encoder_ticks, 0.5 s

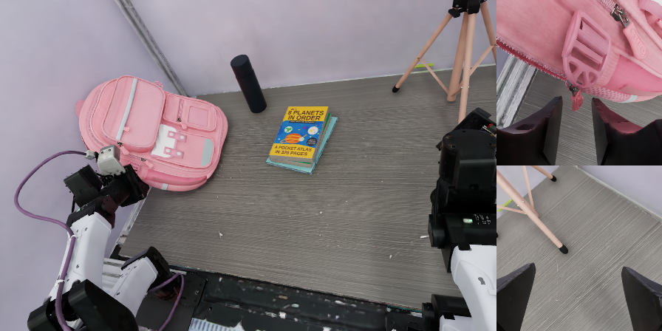R joints 3 43 27 1 36 29, 290 -375 192, 81 -54 -23, -59 -74 -33, 86. L joints 39 40 26 -18 16 9, 222 437 130, 80 32 -51, 37 -93 0, 28. Camera -114 -197 702, 53 41 -74, 24 -91 -33
2080,2537,2350,2057,2454,2379,86,2495,2503,2347,1842,2225,2154,28

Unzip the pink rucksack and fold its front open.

2080,2537,2350,2057,2454,2379,86,2482,2511,2342,1859,2203,2143,2
